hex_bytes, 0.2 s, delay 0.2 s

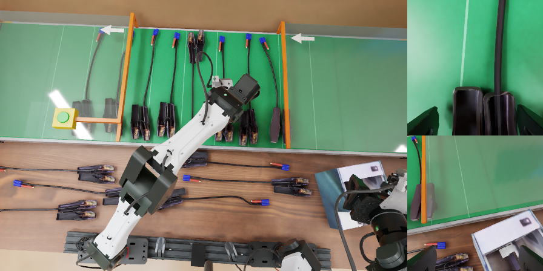R 374 577 39, 18 64 74, 97 0 -24, 66. L 68 795 280, -3 95 30, 100 0 7, 64. Camera 858, 2 97 25, 100 -2 0

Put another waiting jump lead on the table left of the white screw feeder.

8008008008008008004C07FA7F97FF800800800517
